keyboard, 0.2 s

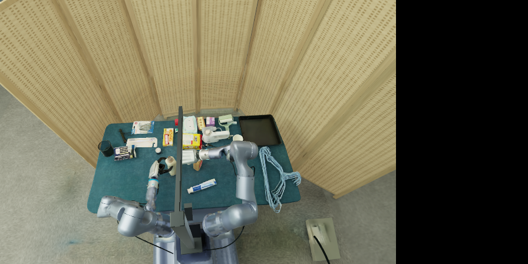R -76 1153 532, -3 100 -2, -100 -3 4, 29, tips -11 96 125, -22 123 147, -25 79 87, -35 84 69, -49 88 54. L -206 1227 552, 79 30 54, -57 2 82, 55, tips -13 78 140, -4 124 160, 12 71 99, 28 78 86, 43 81 74. Camera 1384, -1 84 54, 100 2 0

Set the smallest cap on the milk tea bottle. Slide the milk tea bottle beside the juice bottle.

R> a30 r18 w8 q5 x3 L> d12 f4 w2 e3 x46
